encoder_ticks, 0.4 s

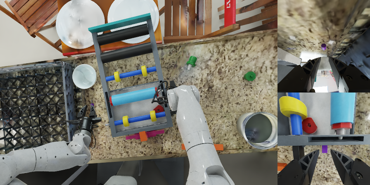R joints -138 63 105 -87 58 -1 53, 453 -253 95, -2 10 -99, 98 21 0, 34. L joints 145 62 -114 -137 36 42 -51, 398 176 56, 70 9 -71, -13 99 0, 34. Camera 476 -204 1101, 0 12 -99, 1 -99 -12
479,2761,3239,1059,2710,2033,2654,34,3703,2749,750,492,2453,2530,1470,34

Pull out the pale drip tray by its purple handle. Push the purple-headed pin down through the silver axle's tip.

472,2762,3239,1063,2713,2035,2653,34,3705,2746,748,492,2458,2526,1466,33
